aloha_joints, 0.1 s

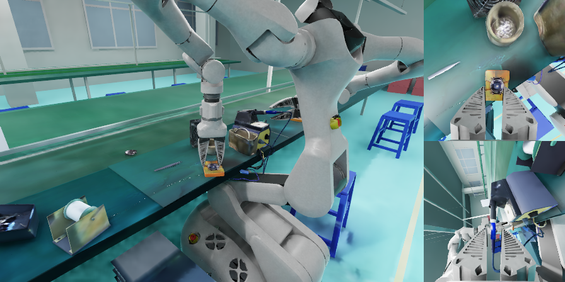R joints -160 -36 52 -135 123 -60 28, 169 -134 178, 47 87 -15, -23 -4 -97, 40. L joints -72 52 159 -150 -142 36 42, 230 194 39, 0 0 -100, -62 -78 0, 51. Camera -287 745 462, 62 -67 -40, -73 -69 1
[-1.252, 0.901, 2.783, -2.615, -2.475, 0.624, 0.732, 0.42, -2.800, -0.620, 0.902, -2.354, 2.148, -1.042, 0.486, 0.34]

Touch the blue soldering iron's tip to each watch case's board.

[-1.314, 0.956, 2.797, -2.599, -2.480, 0.707, 0.728, 0.43, -2.768, -0.612, 0.880, -2.366, 2.169, -1.041, 0.441, 0.34]
